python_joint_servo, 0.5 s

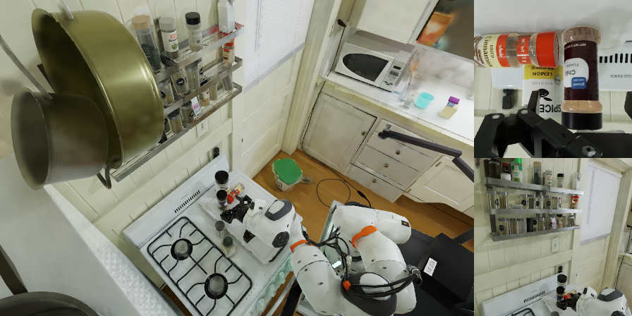R joints -73 -70 97 -157 -21 206 96, 542 97 151, 84 -31 -45, 34 94 -2, 87. Camera 228 571 1165, 31 -55 -77, -87 -49 0
arm.servo_j([-1.266, -1.229, 1.688, -2.739, -0.375, 3.599, 1.682])
arm.gripper.move(0.087)

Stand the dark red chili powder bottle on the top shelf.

arm.servo_j([-1.403, -1.265, 1.735, -2.654, -0.360, 3.670, 1.678])
